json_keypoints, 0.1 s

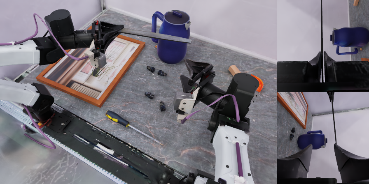R 255 -125 251, 24 97 -4, 17 0 99, 57. L 293 127 287, 59 -81 1, 1 -1 -100, 5. Camera -205 -227 716, 54 31 -78, 50 -87 0
{"right": {"points": [226.1, -241.6, 255.9, 247.9, -125.2, 212.8, 261.1, -125.1, 288.9]}, "left": {"points": [222.5, 224.1, 286.0, 293.6, 127.3, 274.4, 293.4, 127.4, 299.6]}}

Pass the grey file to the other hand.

{"right": {"points": [230.9, -239.6, 260.4, 253.4, -122.2, 220.0, 257.4, -122.1, 298.1]}, "left": {"points": [232.7, 218.1, 266.8, 290.4, 112.8, 257.6, 290.7, 113.1, 277.6]}}
